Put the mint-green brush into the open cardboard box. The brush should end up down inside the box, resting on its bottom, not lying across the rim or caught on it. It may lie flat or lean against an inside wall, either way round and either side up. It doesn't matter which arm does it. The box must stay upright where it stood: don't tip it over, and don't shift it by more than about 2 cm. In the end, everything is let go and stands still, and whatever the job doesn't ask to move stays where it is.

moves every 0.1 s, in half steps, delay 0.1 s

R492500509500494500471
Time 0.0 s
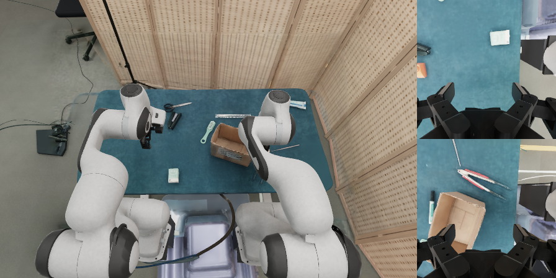C562 R562739371502600500500500400085e559653253 L439736375498600501494501400085e433654256

R486500518498486501471
R464502545498468504475
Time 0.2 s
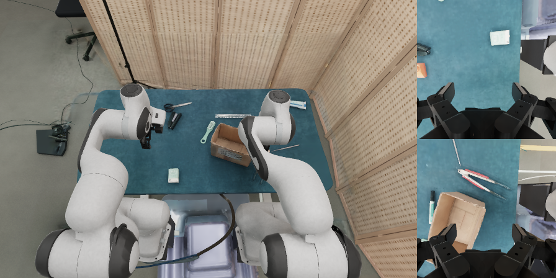C562 R562738371502600500502500400072e559653253 L439736375498600501494501400085e433654256

R446504571496452505484
R421510605495434506494
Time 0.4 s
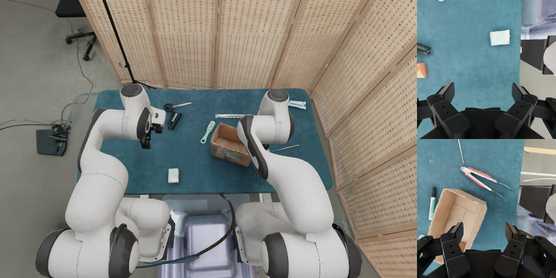C562 R559737374502600500512500401056e560652256 L439736375498600501494501400085e433654256

R403518631493424508500
R392526646492418509500
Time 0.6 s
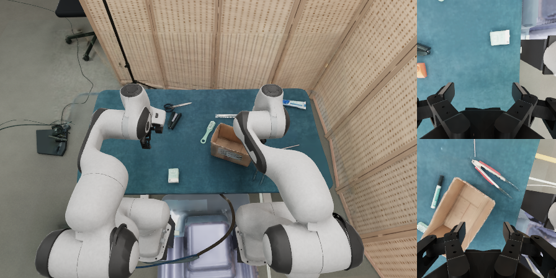C562 R553737381501600501530500405056e561649264 L439736375498600501494501400085e433654256

R390534656490418510500
R390542660489422508500
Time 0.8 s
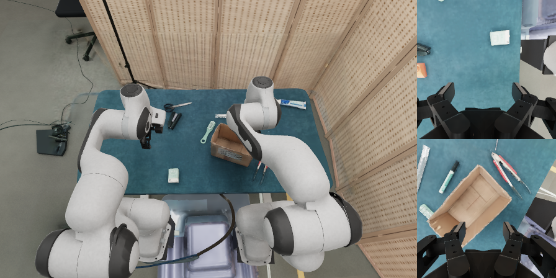C562 R544738390500600499550500413056e561646275 L439736375498600501494501400085e433654256

R392548662490426507500
R393558661492432509500
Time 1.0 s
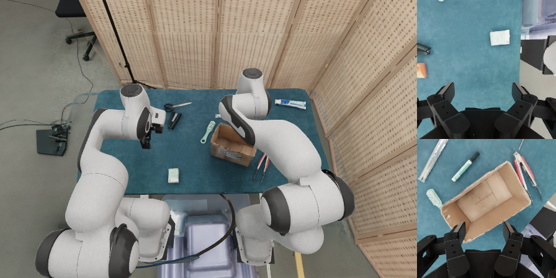C562 R537740401499600497566499425056e559645289 L439736375498600501494501400085e433654256

R394564658493436508500
R397580653493444508500
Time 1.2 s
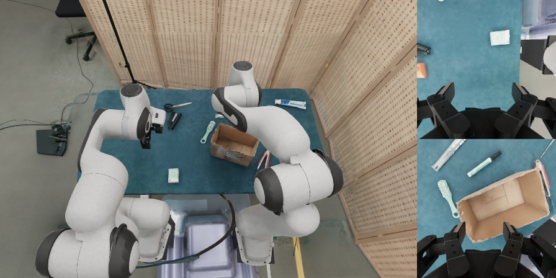C562 R529744411498600495577499437056e556646302 L439736375498600501494501400085e433654256

R398592647495450506500
R407610633496464505500
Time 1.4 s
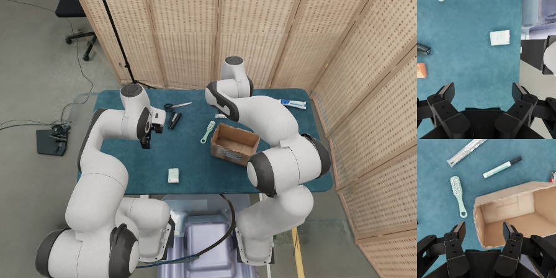C562 R522749420498600494585499448056e553650314 L439736375498600501494501400085e433654256

R416624621496474505500
R434628595498486504500
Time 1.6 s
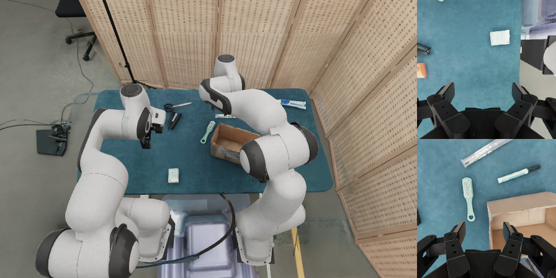C562 R516757428497600493589499454056e550654324 L439736375498600501494501400085e433654256

R451626575500492503500
R468610554
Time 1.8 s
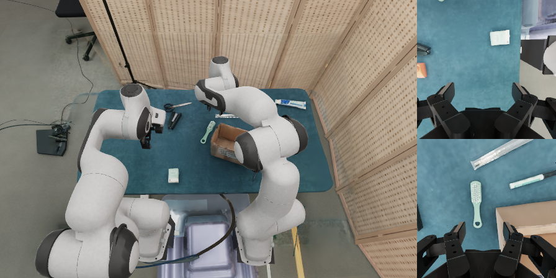C562 R512767433497600492590499456056e547659332 L439736375498600501494501400085e433654256

R479592538
R488564527
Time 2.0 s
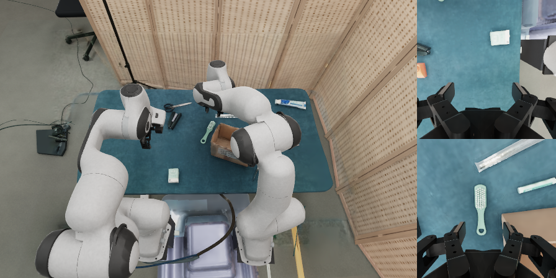C562 R511775436497600491590499456056e546663337 L439736375498600501494501400085e433654256

R492544519
R492524516
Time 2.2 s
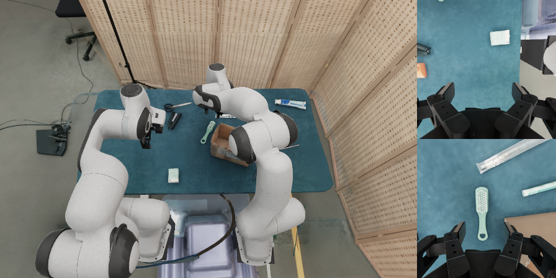C562 R510779436497600491590499456056e545664339 L439736375498600501494501400085e433654256

R492512513
R494508512
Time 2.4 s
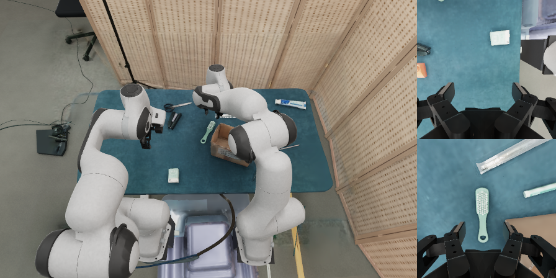C562 R510780437497600491590499456056e545665340 L439736375498600501494501400085e433654256

R493508510
R494508509
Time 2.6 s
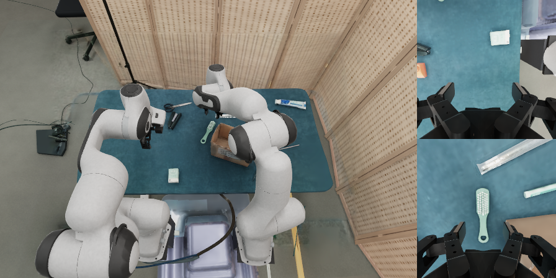C562 R510779437497600492590499456056e545665340 L439736375498600501494501400085e433654256

R495510506
R496508505
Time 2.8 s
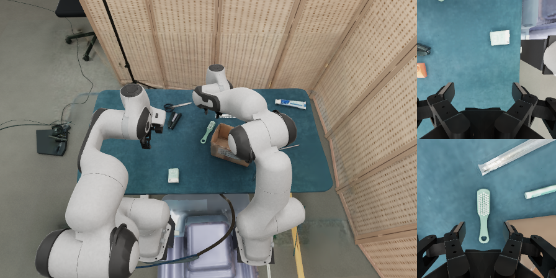C562 R510780438497600492590500457056e545665340 L439736375498600501494501400085e433654256

R498506504
hold
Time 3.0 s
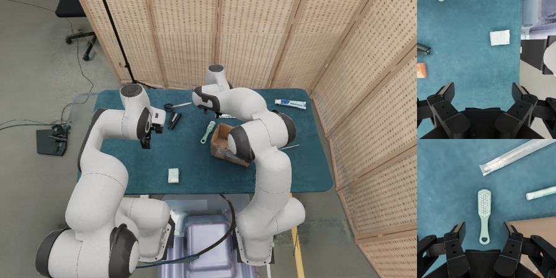C562 R509781438497600492590500457056e545666340 L439736375498600501494501400085e433654256

hold
hold
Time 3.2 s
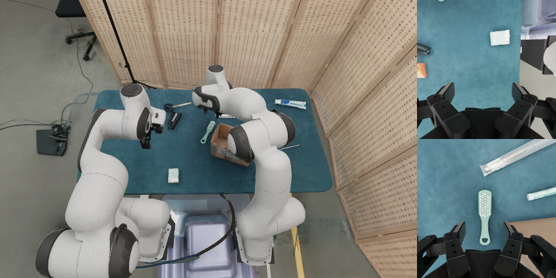C562 R509781438496600492590500457056e545666341 L439736375498600501494501400085e433654256

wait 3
R502508499
R503518500497500500500
R504548505494500502500
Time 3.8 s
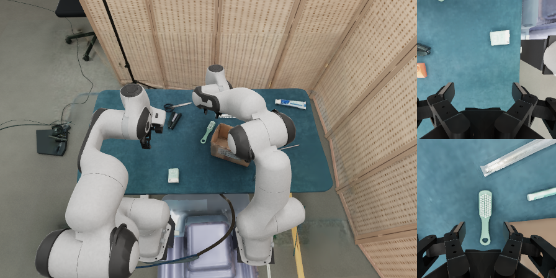C562 R509781438496600492590500457056e545666341 L439736375498600501494501400085e433654256

R506574511492500503500
R506600515492500503500
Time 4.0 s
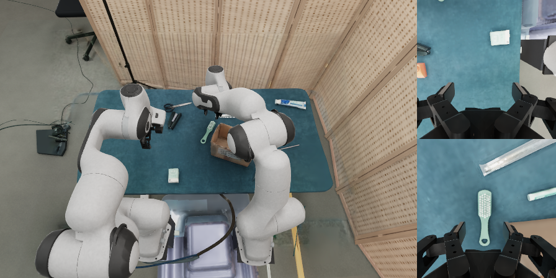C562 R510785438497600491591499458056e544668343 L439736375498600501494501400085e433654256

R506614518494502505500
R502608516495502506500
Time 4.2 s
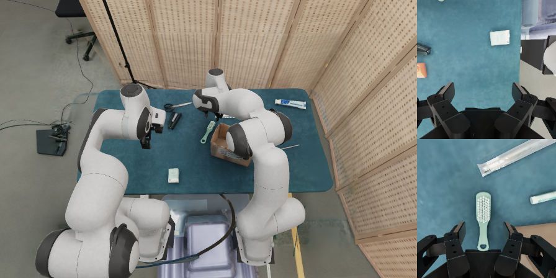C562 R511793439497599489591498458056e544672346 L439736375498600501494501400085e433654256

R498594514495502506500
R497568512496502505500
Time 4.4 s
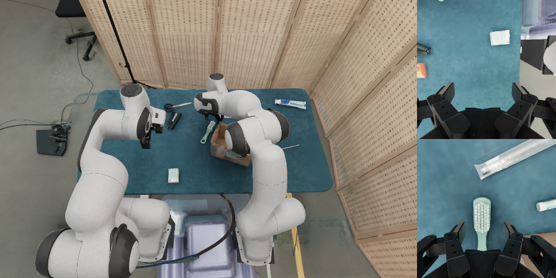C562 R511801439496599488591498458056e543676350 L439736375498600501494501400085e433654256

R494548512
R493528510
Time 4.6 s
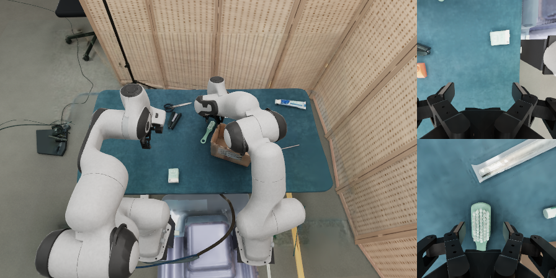C562 R511806439496599487591498458056e543679352 L439736375498600501494501400085e433654256

R493518508
R494510505
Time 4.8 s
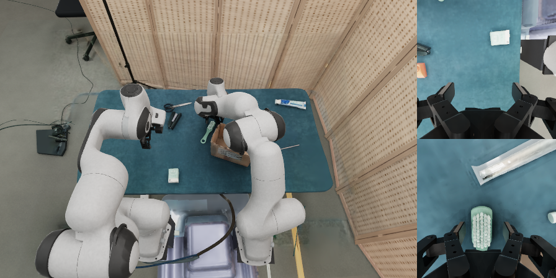C562 R511808440496599487591498458056e543680353 L439736375498600501494501400085e433654256

R495504504
R495502504
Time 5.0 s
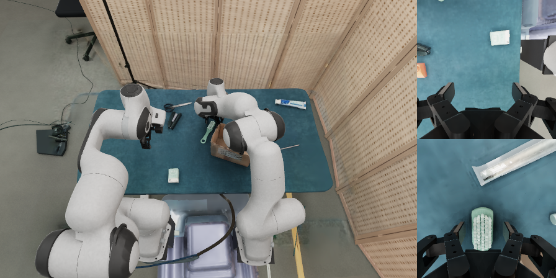C562 R511808440496599487591498458056e543681353 L439736375498600501494501400085e433654256

R495500504
R495500504
hold
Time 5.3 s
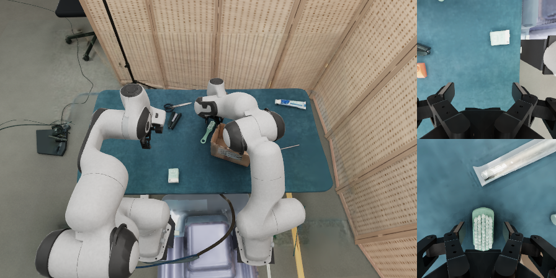C562 R511808440495599487590499457056e543681353 L439736375498600501494501400085e433654256

hold
hold
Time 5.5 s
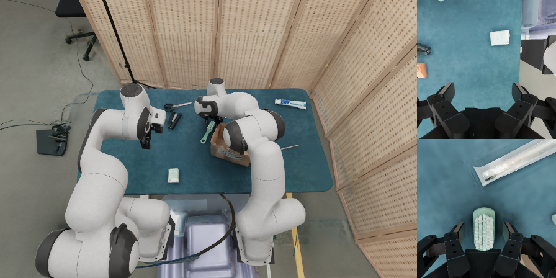C562 R511808440494599487590499457056e543681354 L439736375498600501494501400085e433654256

hold
hold
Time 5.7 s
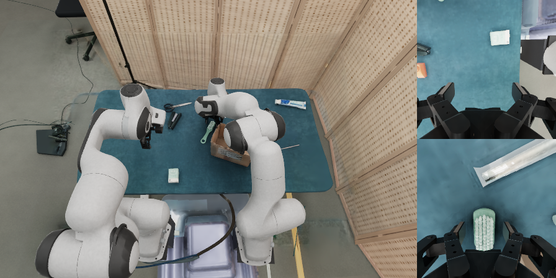C562 R511809441494599487590500457056e543681354 L439736375498600501494501400085e433654256

hold
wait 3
R502500499500500500460
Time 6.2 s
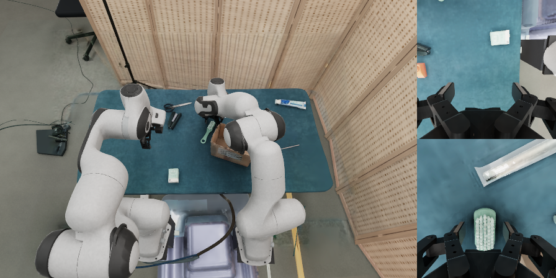C562 R510809440494599487590500457056e543681354 L439736375498600501494501400085e433654256

R502500499500500500460
R502500499500500500460
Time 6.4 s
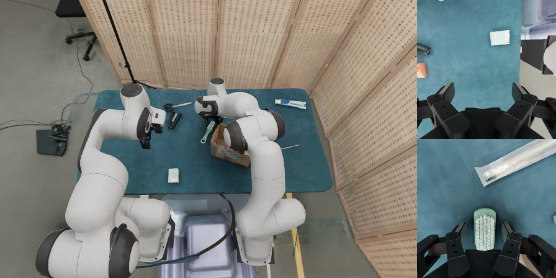C562 R510809440494599487590500457043e543681354 L439736375498600501494501400085e433654256

R502500499500500500460
R502500499500500500467
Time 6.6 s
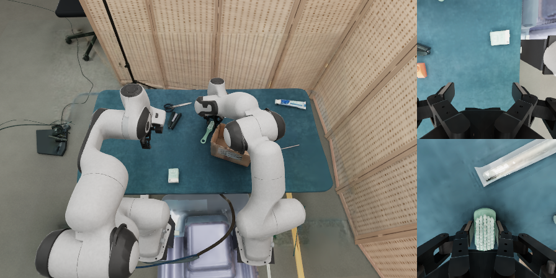C562 R510808441494599487590500457029e543681354 L439736375498600501494501400085e433654256

R502500499500500500470
R502500499500500500470
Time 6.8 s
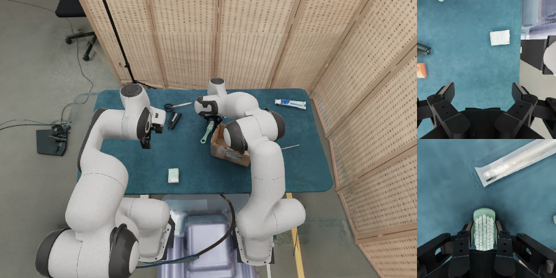C562 R510808441494599487590500457029e543681354 L439736375498600501494501400085e433654256

R502500499500500500470
R500486500
R500474500
R497434502
R496394501
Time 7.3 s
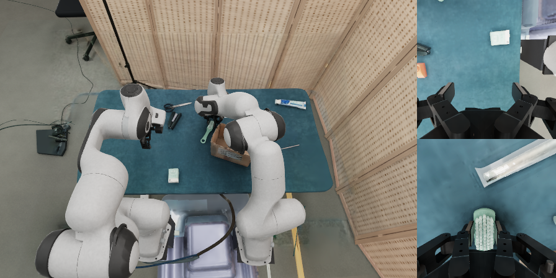C562 R510807441494599488590500457029e543680353 L439736375498600501494501400085e433654256

R498344497500500497490
R500310490
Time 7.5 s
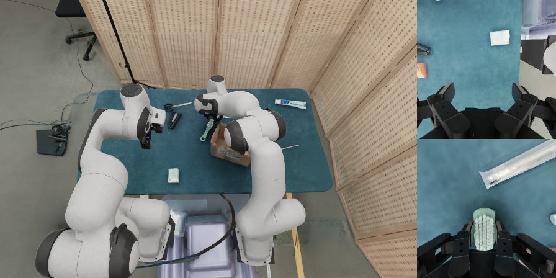C562 R510800443493599489590501457029e544677351 L439736375498600501494501400085e433654256

R510292477505500494490
R520290467513500490490
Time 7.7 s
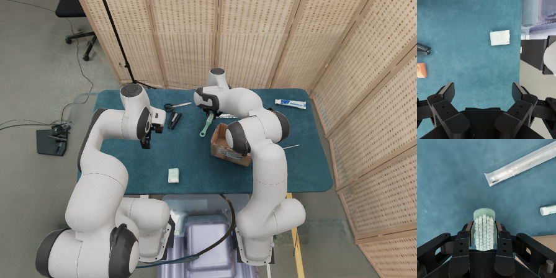C562 R509785444493599491591502458029e545672346 L439736375498600501494501400085e433654256

R542304443521498484490
R563320420527498480490
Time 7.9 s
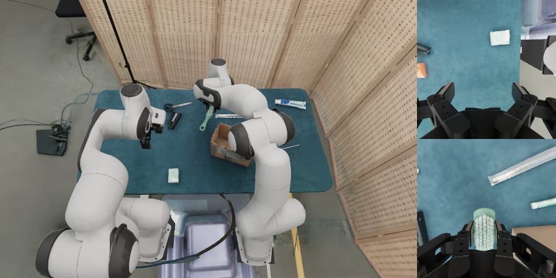C562 R510770445494600497591504459029e547665339 L439736375498600501494501400085e433654256

R595358386532500476490
R616390365536500475490
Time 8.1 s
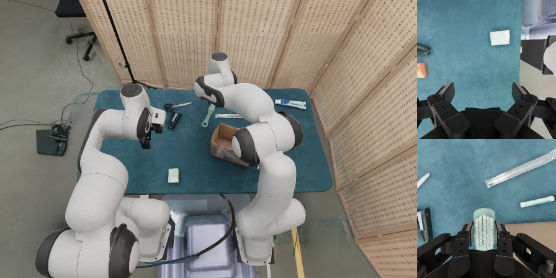C562 R514757441498600504592503461029e549657329 L439736375498600501494501400085e433654256

R626426358539500476490
R623448357540500477490
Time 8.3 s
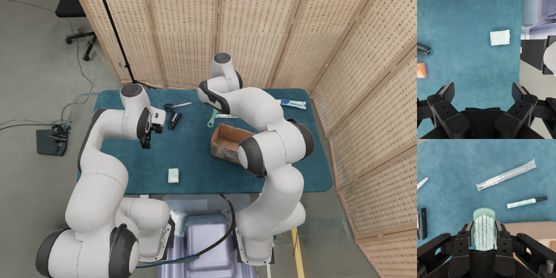C562 R523750434504599514593501463029e552651317 L439736375498600501494501400085e433654256

R604466372537500482490
R589476388532500486490
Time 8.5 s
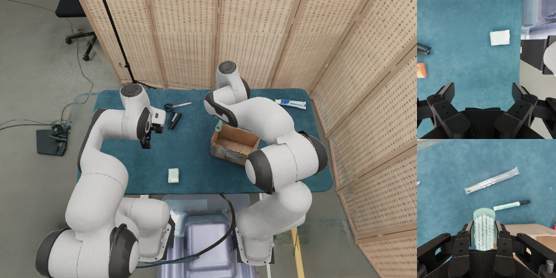C562 R531747426509597523593500464029e555647305 L439736375498600501494501400085e433654256

R567486412526500491490
R549492435520502493490
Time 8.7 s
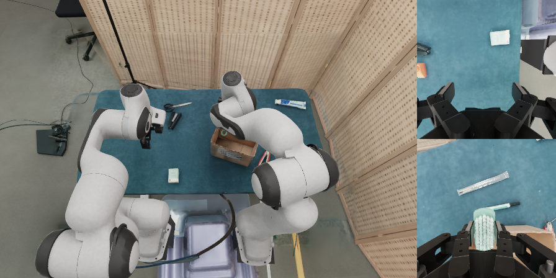C562 R536745420511595530594500465029e558646296 L439736375498600501494501400085e433654256

R532494456514504495490
R518496471508504497490
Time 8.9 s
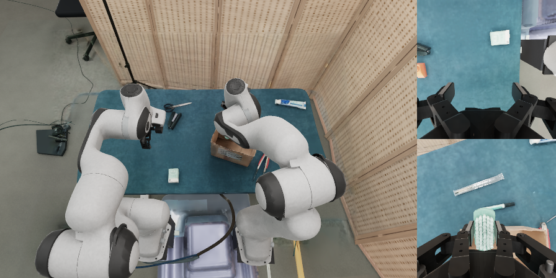C562 R538745417512594533594500465029e559645291 L439736375498600501494501400085e433654256

R512496483506504498490
R509498488503504498490
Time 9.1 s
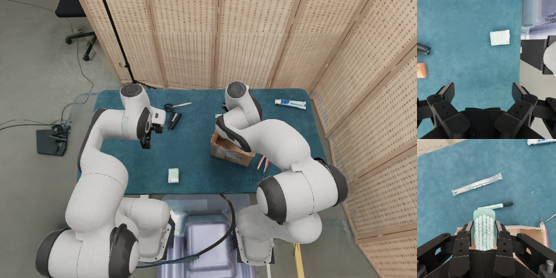C562 R539745416512593533594500465029e559645289 L439736375498600501494501400085e433654256

R510498490503504498490
R510498490503504498490
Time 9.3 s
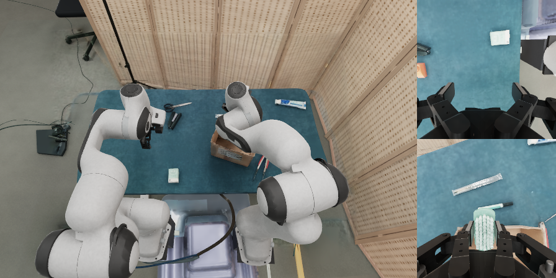C562 R539745416512593534594500465029e559645289 L439736375498600501494501400085e433654256

R508498491
R507496492
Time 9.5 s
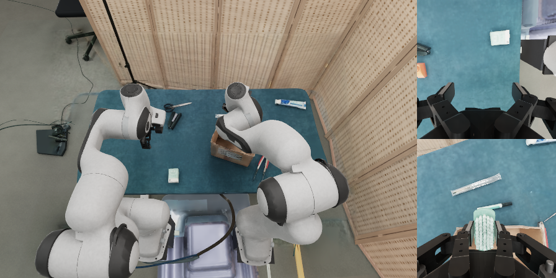C562 R539745415513593534593500464029e559645288 L439736375498600501494501400085e433654256

R505496496
hold
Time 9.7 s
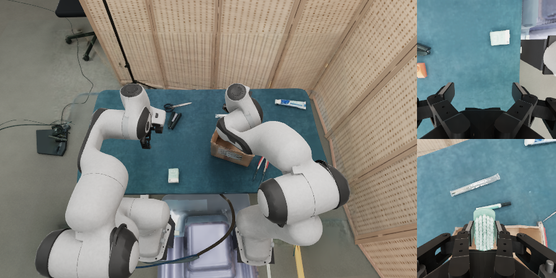C562 R540745415514593534593500464029e559645287 L439736375498600501494501400085e433654256

hold
hold
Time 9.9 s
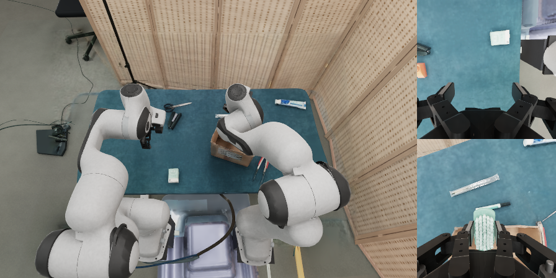C562 R540744414514593535593500463029e559645287 L439736375498600501494501400085e433654256

hold
hold
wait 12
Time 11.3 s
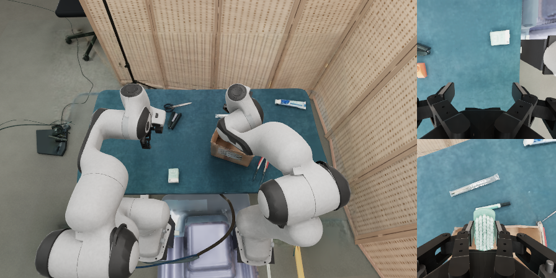C562 R540745415514593535593500463029e559645287 L439736375498600501494501400085e433654256

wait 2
R498508497508500497490
R497516492514500495490
R493542478526500491490
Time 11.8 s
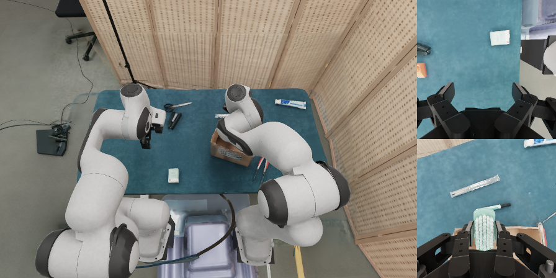C562 R540745415515592538593500464029e559645287 L439736375498600501494501400085e433654256

R493564460535500486490
R491582449538502487490
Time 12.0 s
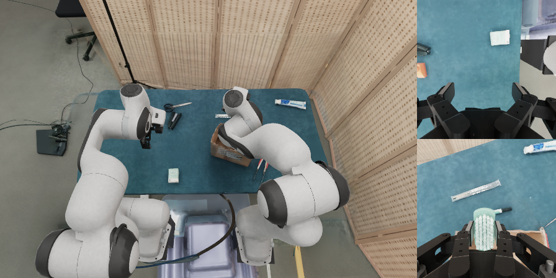C562 R538748415518587546594499465029e558645287 L439736375498600501494501400085e433654256

R494590442538502487490
R497592447533502490490
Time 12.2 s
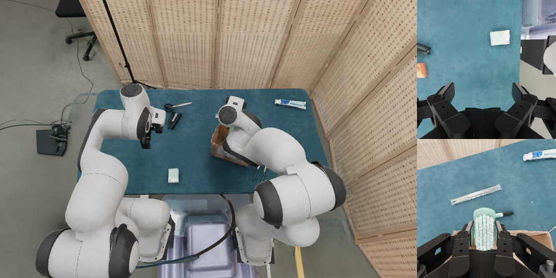C562 R537755411521581555594499465029e555645287 L439736375498600501494501400085e433654256

R499592456531504492490
R502594469524504495490
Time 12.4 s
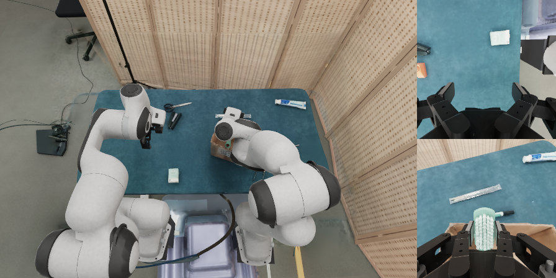C562 R536761407523576561594499466029e553645289 L439736375498600501494501400085e433654256

R500598480518504497490
R504588492510506497490
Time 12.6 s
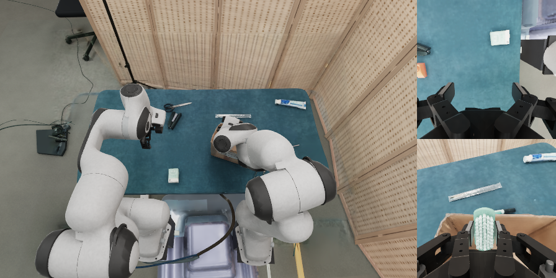C562 R535769404523573565594500467029e552646293 L439736375498600501494501400085e433654256

R507572502506508498490
R508548514506508498490
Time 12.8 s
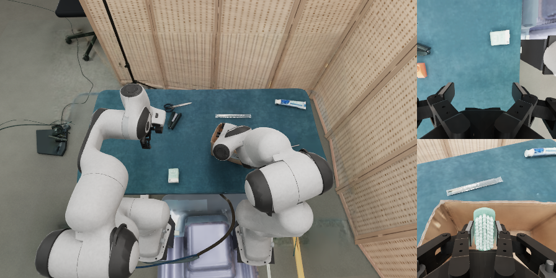C562 R535776402523573565594500466030e552646298 L439736375498600501494501400085e433654256

R507528520506506498490
R507512520506504495490
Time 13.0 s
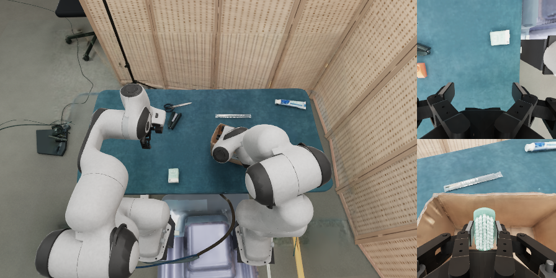C562 R535779402523573564594501465030e553647302 L439736375498600501494501400085e433654256

R507500520506504495490
R509494518506504495490
